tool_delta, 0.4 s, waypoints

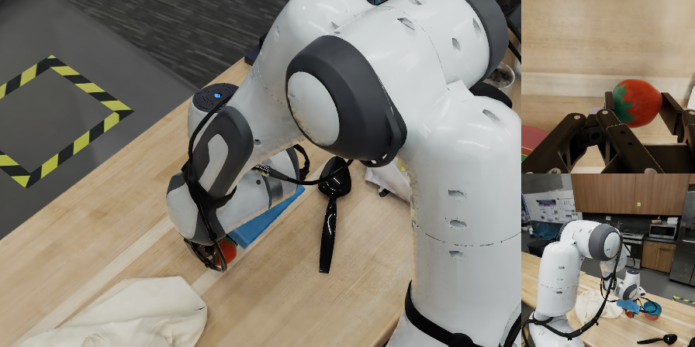R -63 1112 794, -1 100 -1, -63 -2 -78, 48. Camera 1157, 0 76 65, 100 0 0

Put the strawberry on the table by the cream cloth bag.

R501497517502500501460
